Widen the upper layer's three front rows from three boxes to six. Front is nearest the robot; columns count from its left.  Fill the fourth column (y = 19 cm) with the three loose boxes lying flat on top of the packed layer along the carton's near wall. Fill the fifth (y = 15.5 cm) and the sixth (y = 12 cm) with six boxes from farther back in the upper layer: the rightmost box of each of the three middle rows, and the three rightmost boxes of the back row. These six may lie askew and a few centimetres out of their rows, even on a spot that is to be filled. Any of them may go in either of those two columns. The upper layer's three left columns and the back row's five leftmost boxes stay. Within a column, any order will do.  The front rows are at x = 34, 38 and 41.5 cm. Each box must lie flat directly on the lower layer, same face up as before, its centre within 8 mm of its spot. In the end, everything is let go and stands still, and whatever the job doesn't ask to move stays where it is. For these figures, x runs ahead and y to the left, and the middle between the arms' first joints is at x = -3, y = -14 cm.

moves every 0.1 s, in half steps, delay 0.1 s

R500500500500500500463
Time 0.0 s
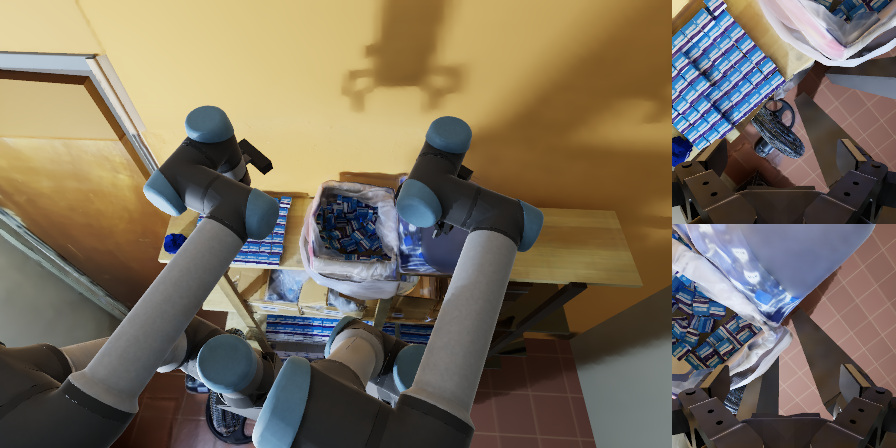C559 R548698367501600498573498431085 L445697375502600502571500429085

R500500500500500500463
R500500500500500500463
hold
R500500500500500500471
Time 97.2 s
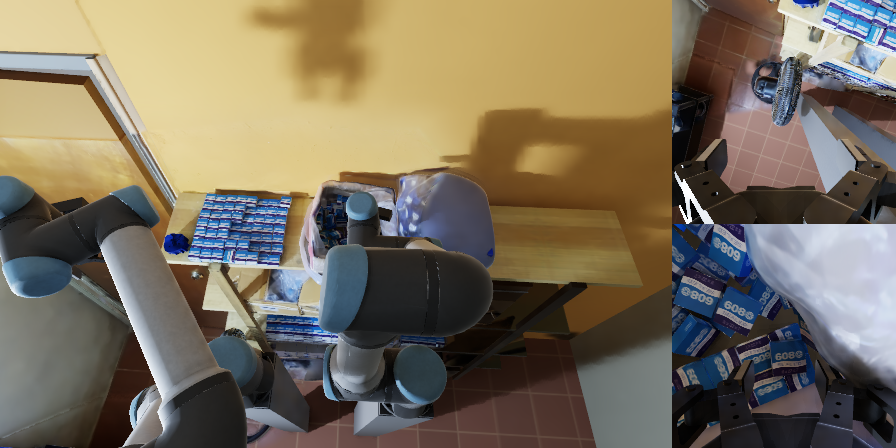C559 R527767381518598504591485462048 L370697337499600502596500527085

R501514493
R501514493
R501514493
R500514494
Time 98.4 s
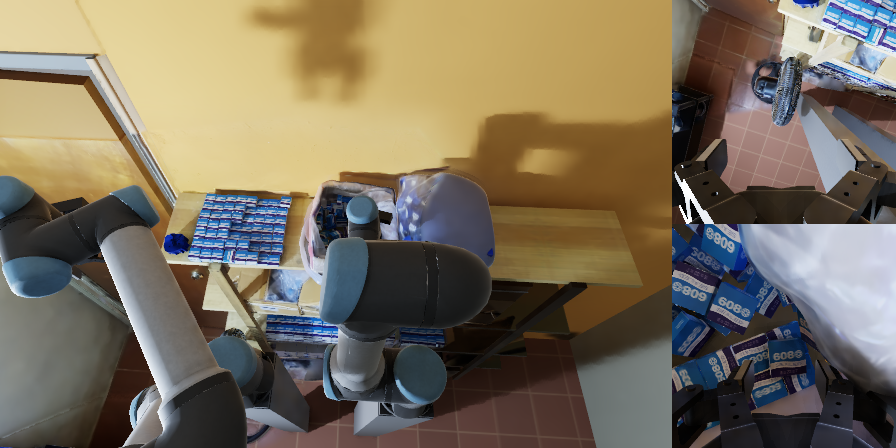C559 R528769380518598504591485462048 L370697337499600502596500527085

R498506496
R500504497
hold
hold
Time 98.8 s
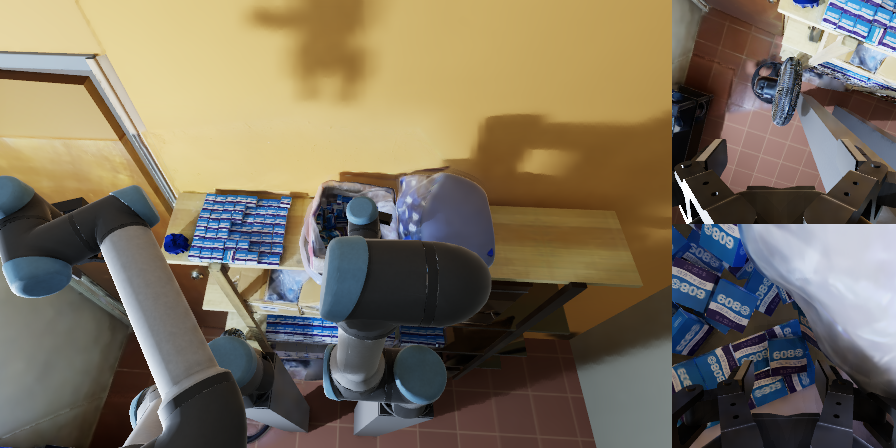C559 R528770380518598504591485462048 L370697337499600502596500527085

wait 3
R502502501
R502504501
R502506501
R502508501
R502510501
R502510501
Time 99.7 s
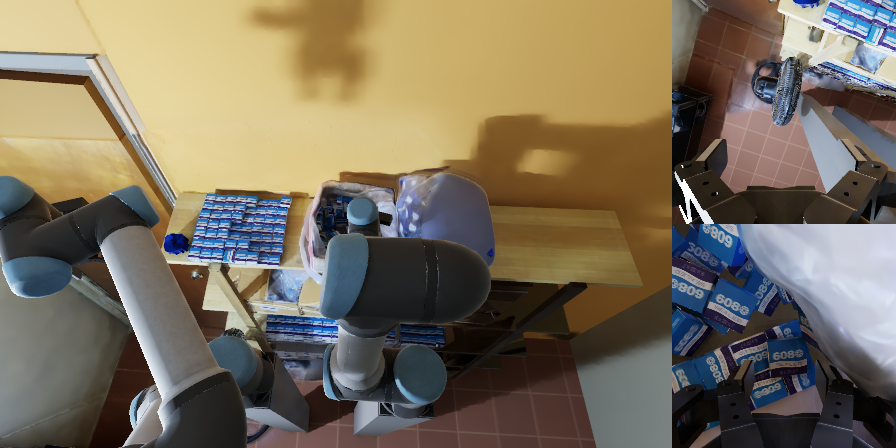C559 R528771380518598504591485462048 L370697337499600502596500527085

R502510501
R503508500
R503508500
R503508500
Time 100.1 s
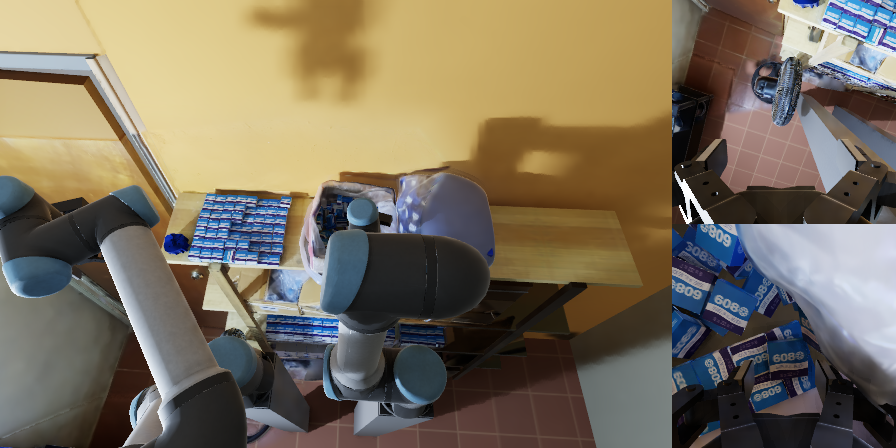C559 R528772380518598504591485462048 L370697337499600502596500527085

R502508501
R502508501
R502508501
R502508501
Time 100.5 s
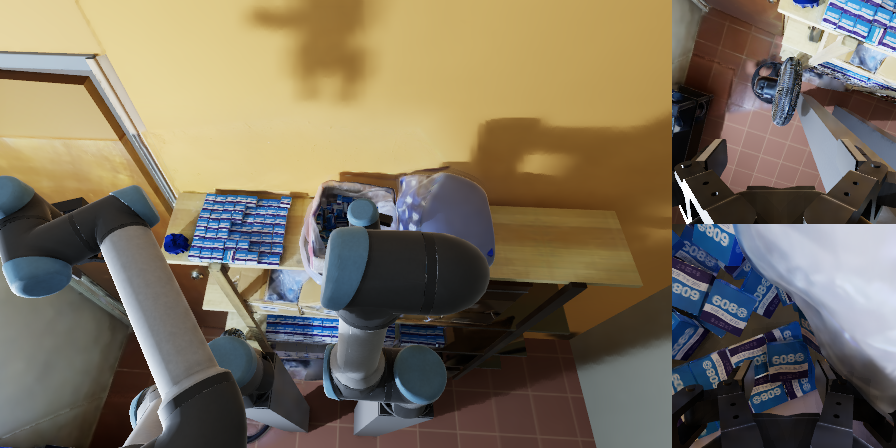C559 R528773380518598504591485462048 L370697337499600502596500527085

R500508500
R500506500
hold
hold
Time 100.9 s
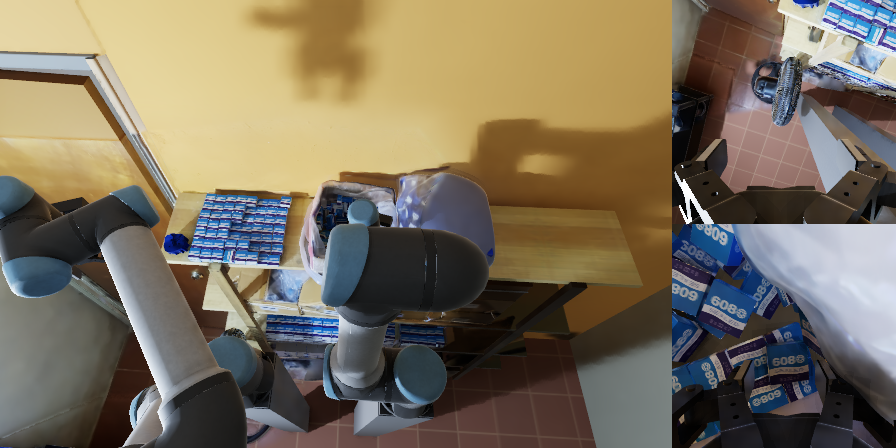C559 R529774380518598504591485462048 L370697337499600502596500527085

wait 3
R503508500
R504522501
R507528501
R504526501
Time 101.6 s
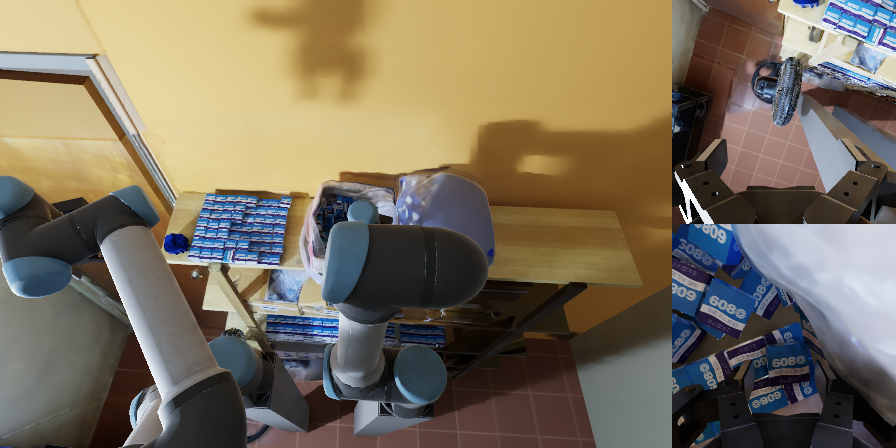C559 R529775380518598504591485462048 L370697337499600502596500527085

R504518501
R503510500
R502506501
R500502500
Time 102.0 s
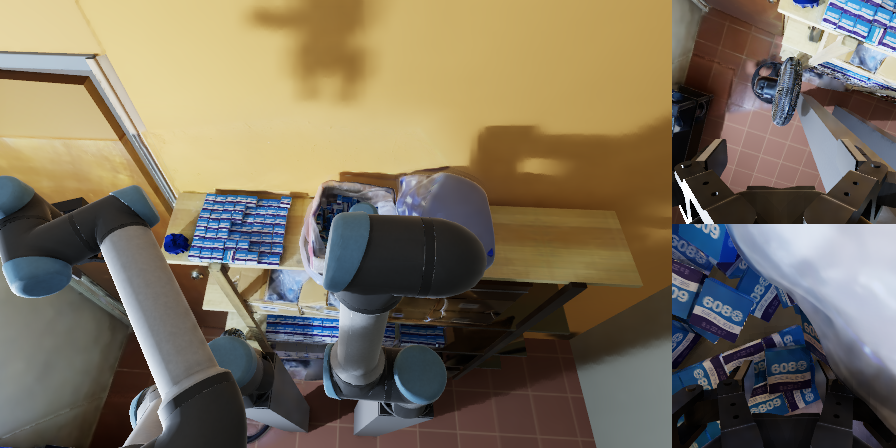C559 R529778380518598504591485462048 L370697337499600502596500527085

hold
hold
hold
R500500500500500500460
R500500500500500500460
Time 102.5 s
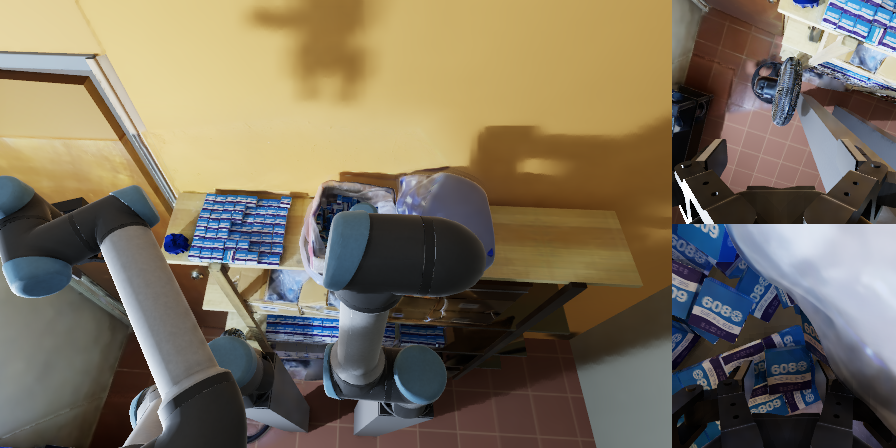C559 R529778380518598504591485462048 L370697337499600502596500527085

R500500500500500500460
hold
R500498500500500500460
R500494497500500500467
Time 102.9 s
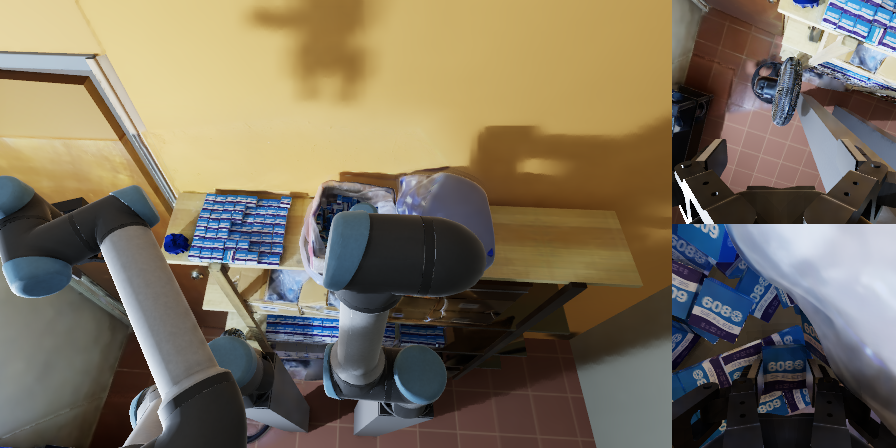C559 R529778380518598504591485462033 L370697337499600502596500527085

R493494499500500500467
R486494501500500500467
R482472500
R480450501
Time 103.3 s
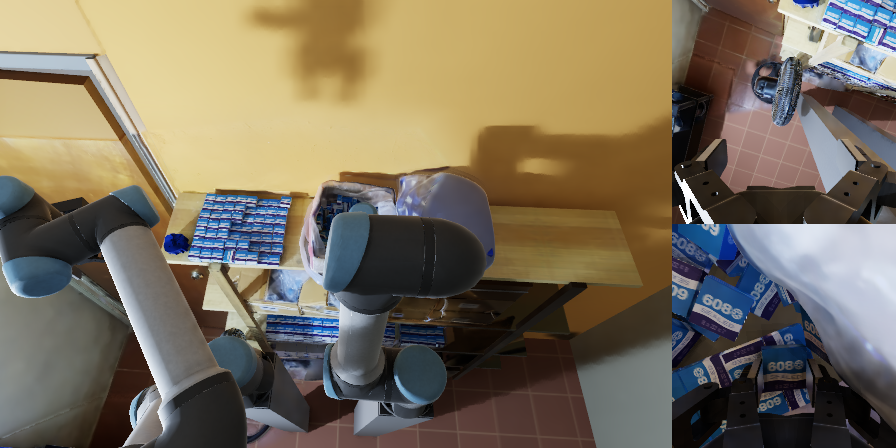C559 R529778380518598503591485462033 L370697337499600502596500527085

R485410505
R489376509
R494348513
R497332516
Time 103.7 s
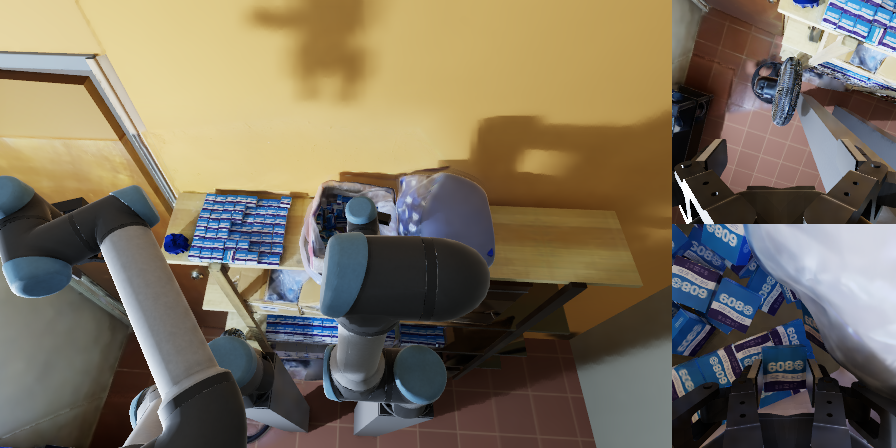C559 R527769380518598503591485462033 L370697337499600502596500527085

R483336517
R468344515
R454354513
R446360514
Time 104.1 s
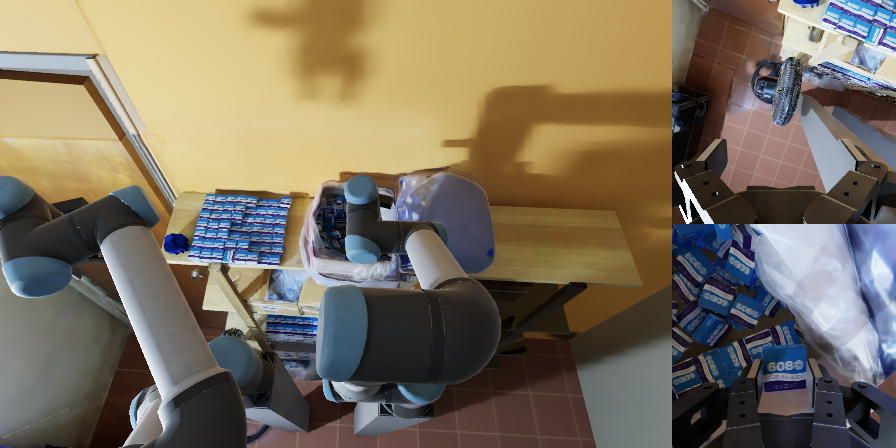C559 R525751382518598503591485462033 L370697337499600502596500527085

R441364512
R438366513
R452398509
R466428505
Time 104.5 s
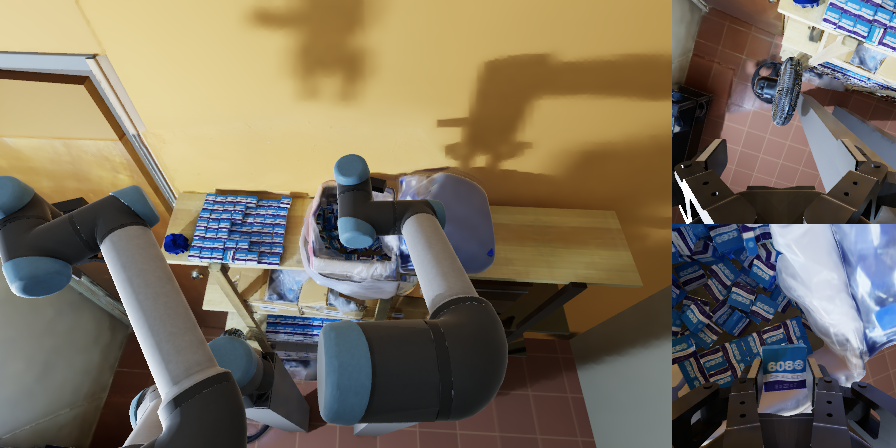C559 R519735384518598503591485462033 L370697337499600502596500527085

R479456503
R489474501
R494484500
R497490500
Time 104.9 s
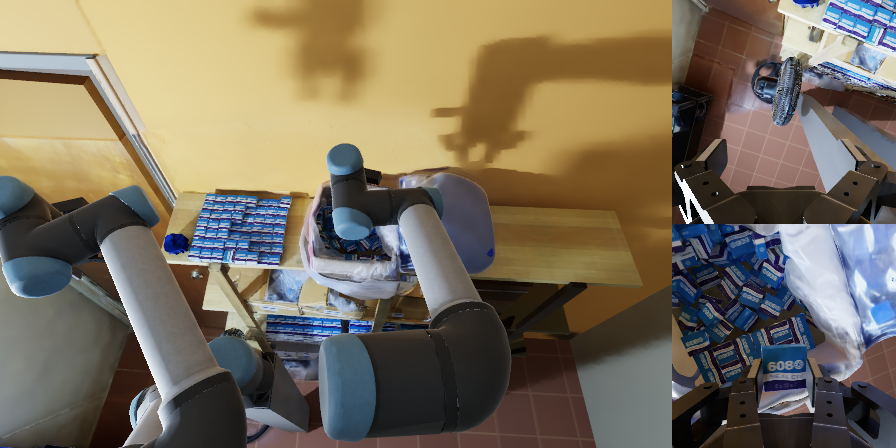C559 R516729384518598503591485462033 L370697337499600502596500527085

R499496502
hold
hold
R502504501
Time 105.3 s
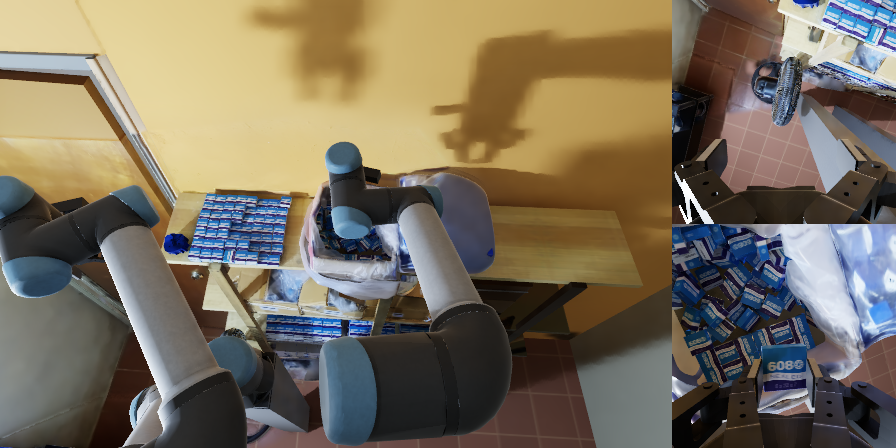C559 R515727385518598504591485462033 L370697337499600502596500527085

R502504501
R503504500
R503504500
R501504498
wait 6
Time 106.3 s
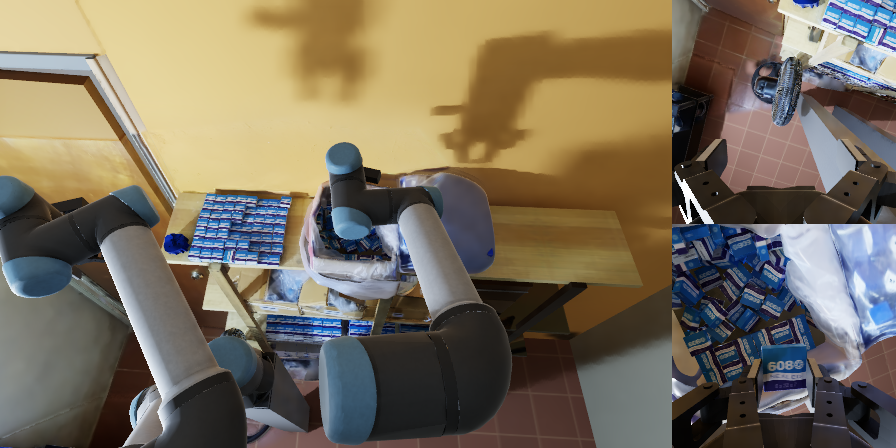C559 R516728385518598504591485462033 L370697337499600502596500527085

R491502508
R465504531500496500490
R422512565500492500490
R366526601502486501490
R306548628502482501490
R330544606502484501490
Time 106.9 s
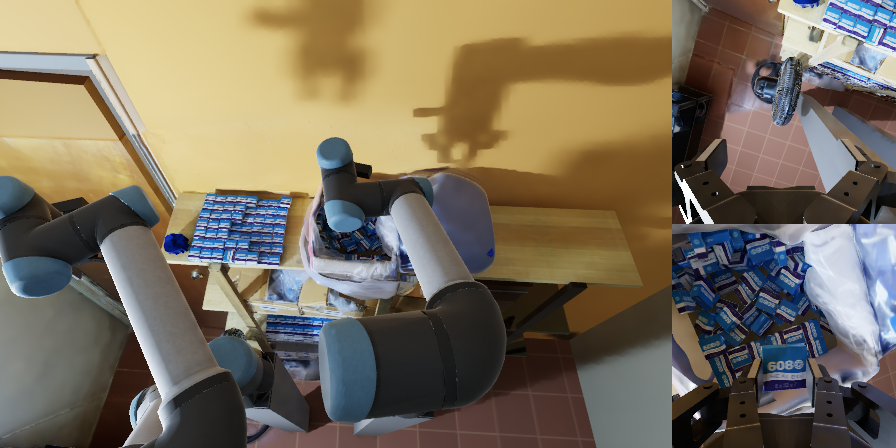C559 R508729391518598504592485464033 L370697337499600502596500527085

R282570610502482501490
R236600601500478500490
R278586577500482500490
R236618564500480500490
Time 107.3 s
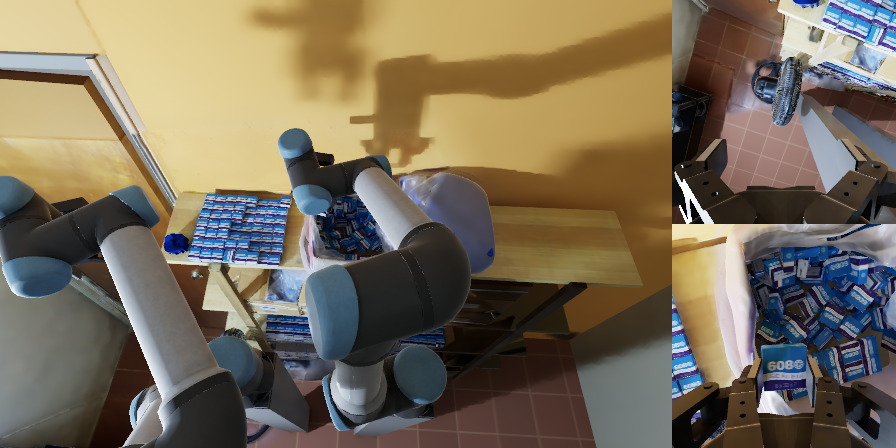C559 R484737405517598505595485471033 L370697337499600502596500527085

R300592540502486501490
R262622523502484501490
R318594511502488501490
R286622496502486501490
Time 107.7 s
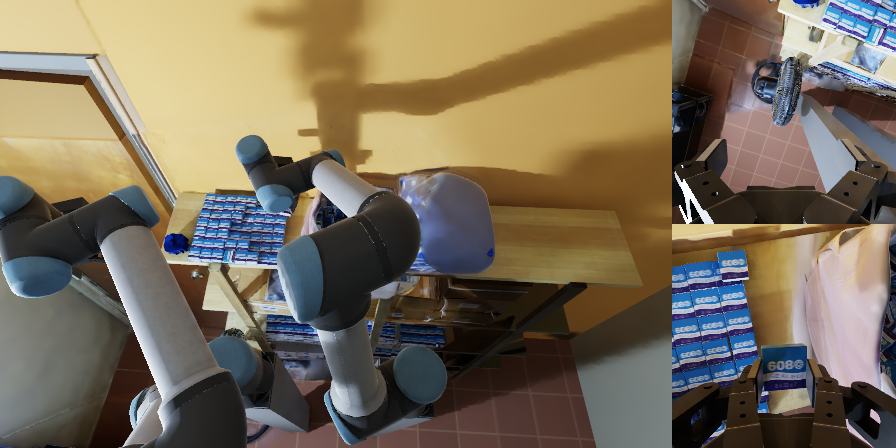C559 R457750411517598506596485478033 L370697337499600502596500527085

R275638478500484500490
R317612478500486500490
R326612468500488500490
R366588468502490501490
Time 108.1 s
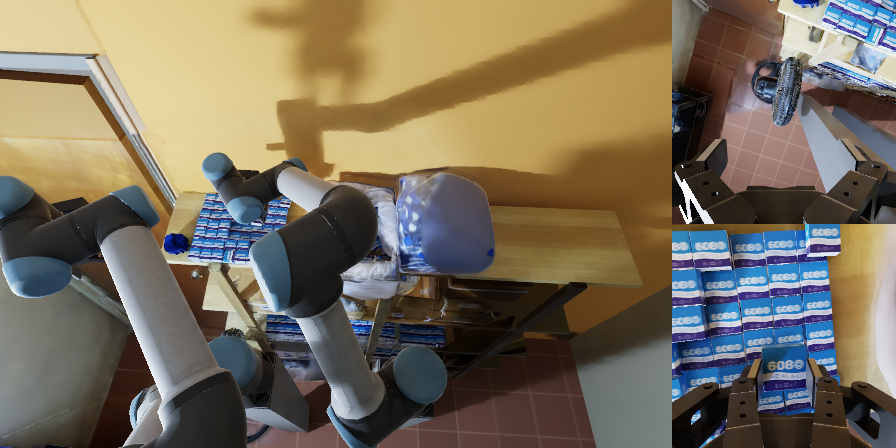C559 R433765410517598507597485483033 L370697337499600502596500527085

R405562475502494501490
R438538483
R464520490
R478508494
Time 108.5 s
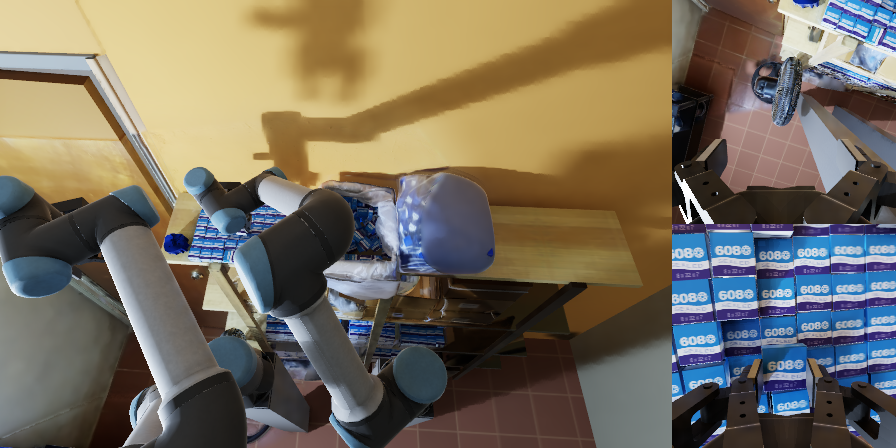C559 R421773407516598507598485486033 L370697337499600502596500527085

R486504495
R491500498
R496498499
hold
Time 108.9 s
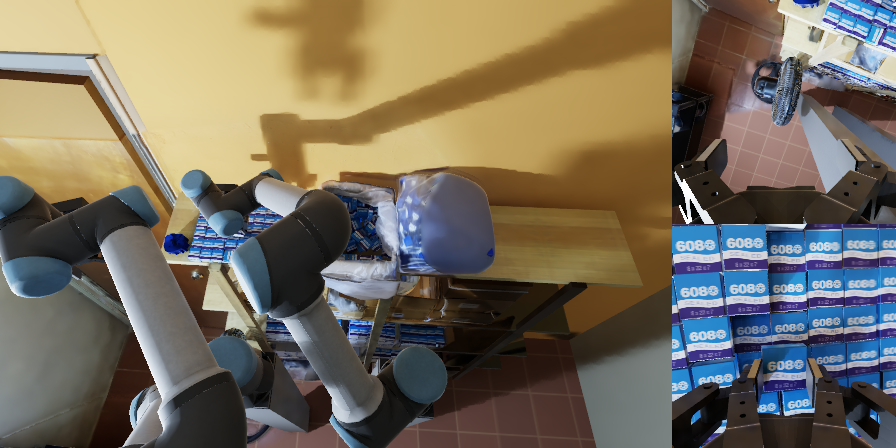C559 R419775406516598508598485486033 L370697337499600502596500527085

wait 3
R503508497500496500490
R504528490500490500490
R503538487500488500490
R503534487500488500490
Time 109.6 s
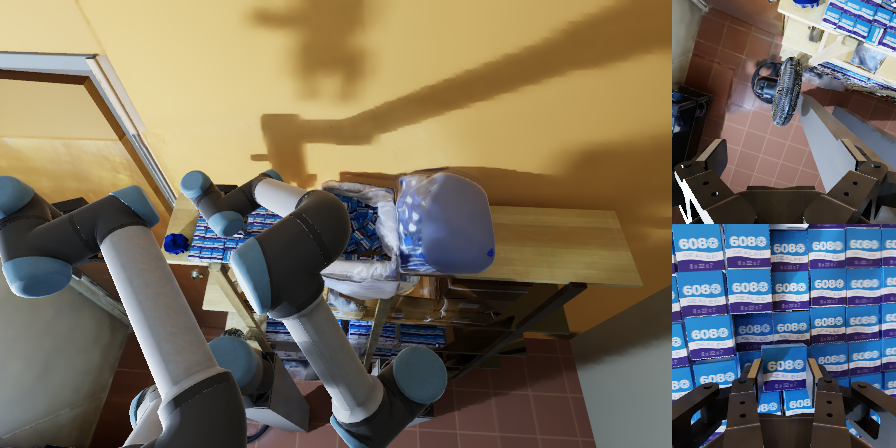C559 R419775406516598508598486488033 L370697337499600502596500527085

R502528489500492497490
R502518491
R502512494
R501508496
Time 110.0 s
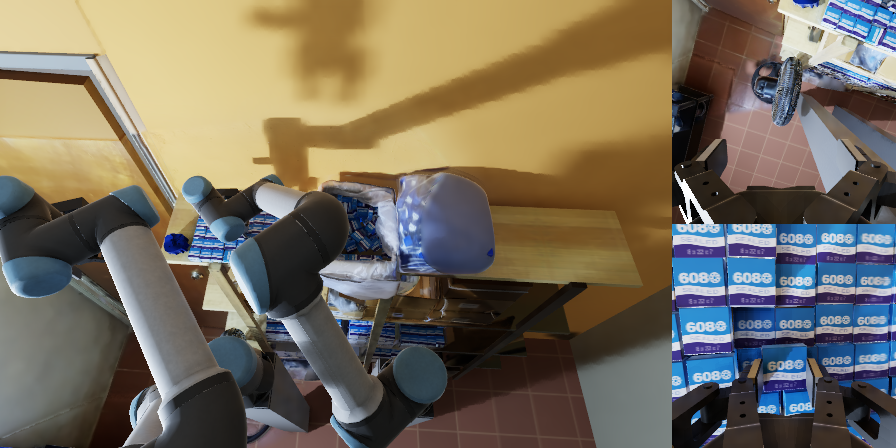C559 R419778405515598509599485491033 L370697337499600502596500527085

R503506497
R503506497
R501504498
hold
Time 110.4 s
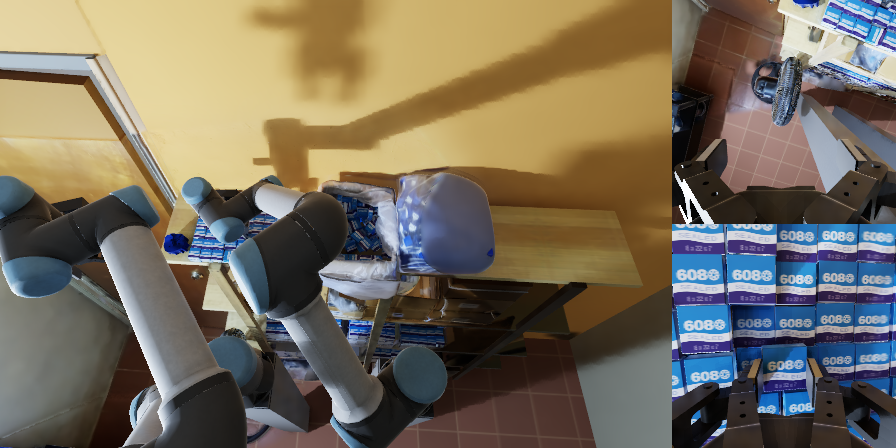C559 R419779405516598509598485492033 L370697337499600502596500527085

hold
hold
hold
hold
R500498500500500503515
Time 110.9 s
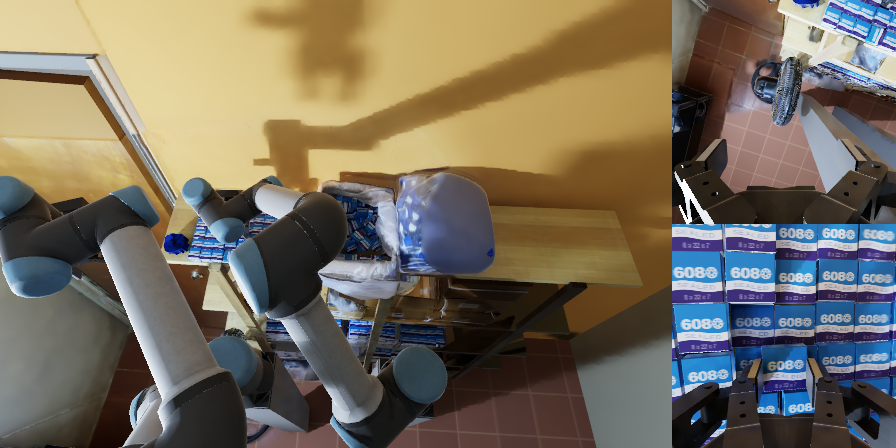C559 R419779404516598509598484492033 L370697337499600502596500527085

R500498500500500503515
R500498500500500503515
R499496502502500501515
R500496503498498514515
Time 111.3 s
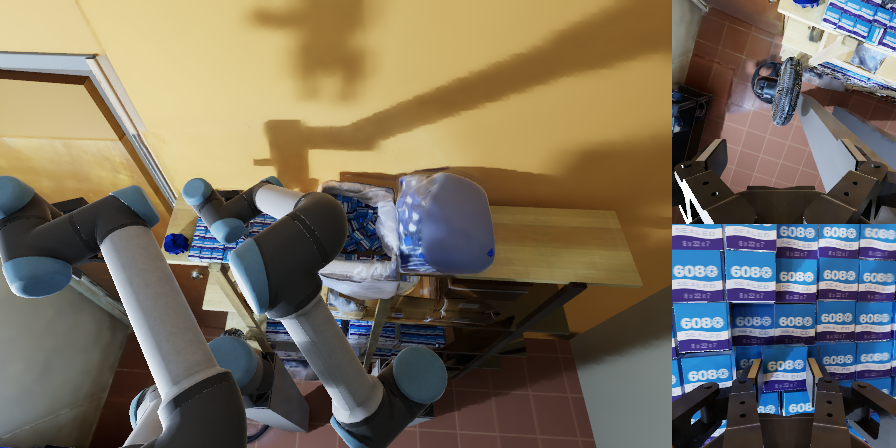C559 R419780404516598509599485492039 L370697337499600502596500527085

R500494506493498529500
R500494506492496543500
R499492507489496552500
R501492508490496557500
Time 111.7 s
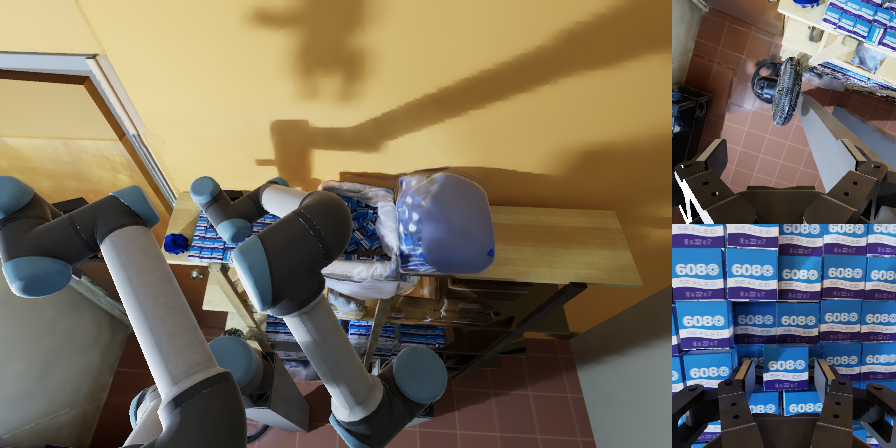C559 R419780404506600506600494493048 L370697337499600502596500527085

R501490508490496557500
R491490508493498544500
R482490508495498530500
R475490507498500517500
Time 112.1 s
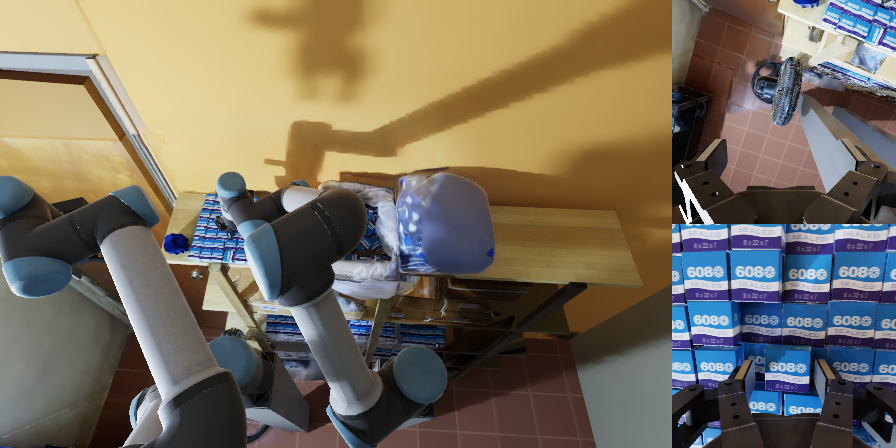C559 R418780404484599502599516495048 L370697337499600502596500527085

R472492508499500510500
R471494506
R472498505
R472500505
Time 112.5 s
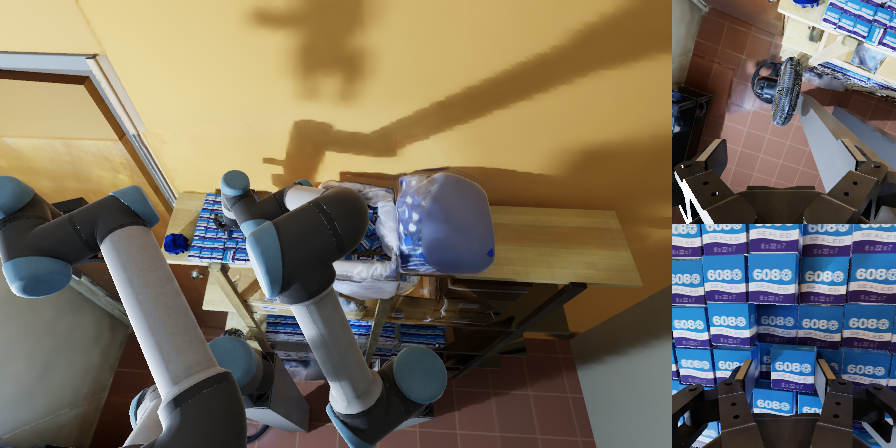C559 R415779405479598501598521495048 L370697337499600502596500527085

R473500503
R480502501
R486502501
R492502501
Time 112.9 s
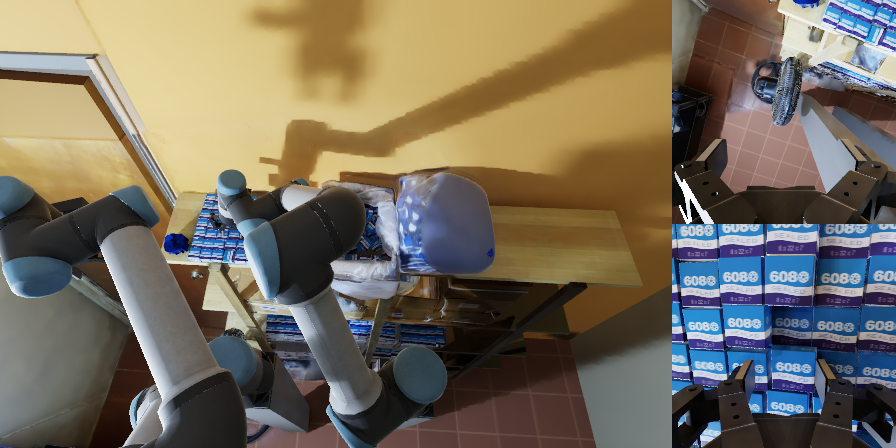C559 R412778406478598501597522495048 L370697337499600502596500527085

R494498500
R497494500
R498478499
R501462498
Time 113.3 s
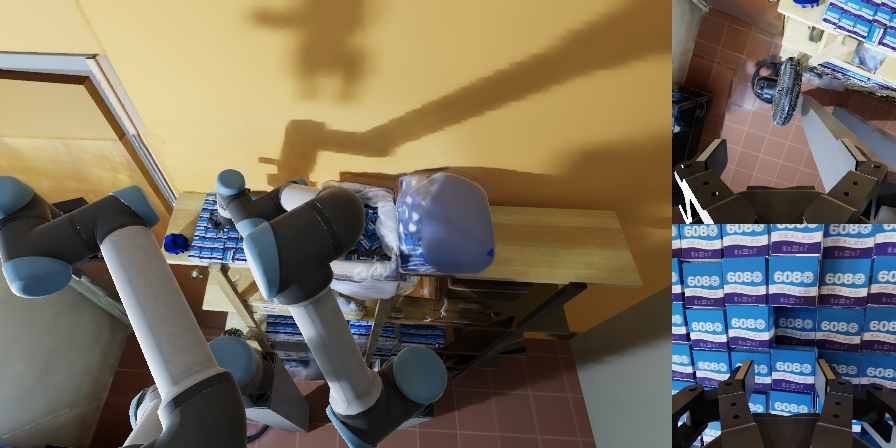C559 R412778406478598501597522495048 L370697337499600502596500527085

R500462500
R500466500
R500476503
R500484503
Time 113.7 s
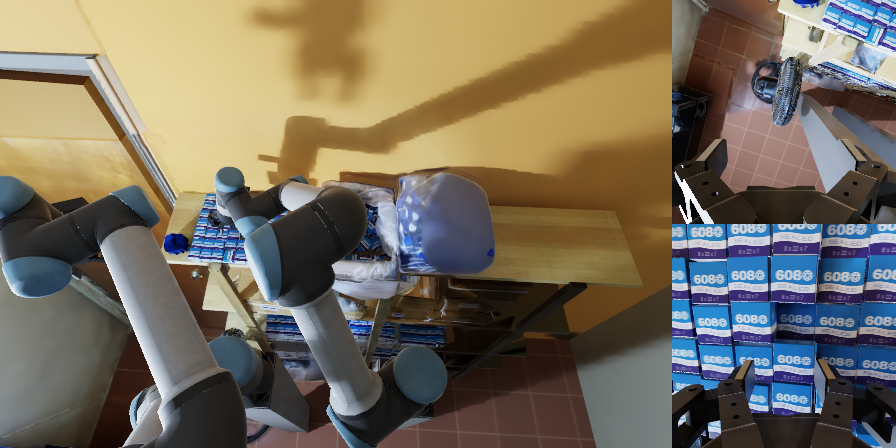C559 R412775405478598500597522495048 L370697337499600502596500527085

R499488504
R497490503
R497492503
R497494503
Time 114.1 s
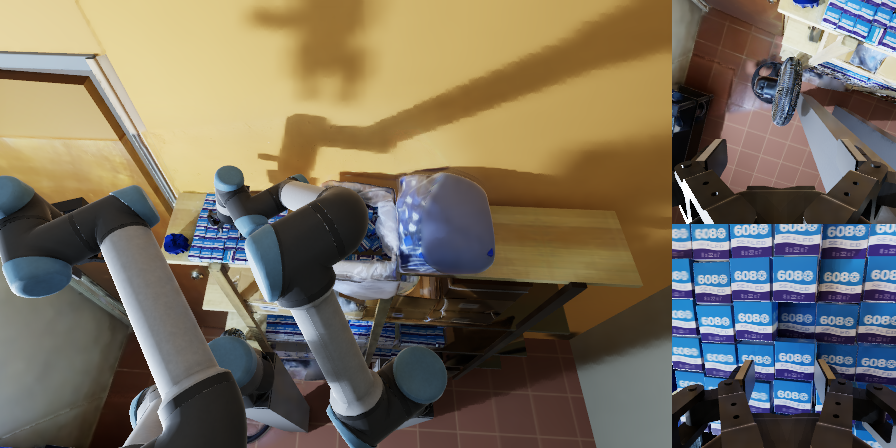C559 R412774405478598501597522495048 L370697337499600502596500527085

R500496503
hold
hold
hold
